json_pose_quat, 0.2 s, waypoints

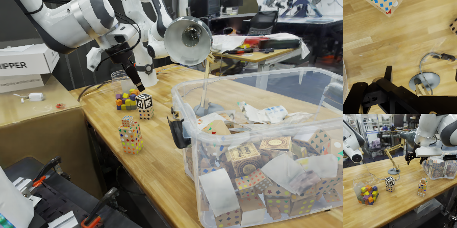R 506 22 233, 33 -16 -93, 60 80 7, 88. Camera -10 -472 490, 72 51 -48, 54 -84 -7
{"arm": {"position": [0.506, 0.022, 0.233], "rotation": [0.183, 0.318, 0.930, -0.023], "gripper": 0.088}}

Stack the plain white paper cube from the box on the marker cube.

{"arm": {"position": [0.491, -0.009, 0.259], "rotation": [0.147, 0.367, 0.918, -0.017]}}
